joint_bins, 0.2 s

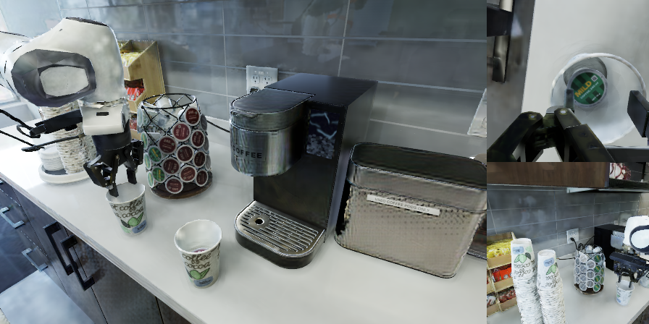R joints 15 -19 -19 -144 -1 126 77, 427 -13 128, -1 9 -100, 98 18 1, 51. Camera 175 -558 474, 70 53 -48, 59 -80 -2

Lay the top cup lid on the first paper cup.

131 119 139 128 124 121 137 151
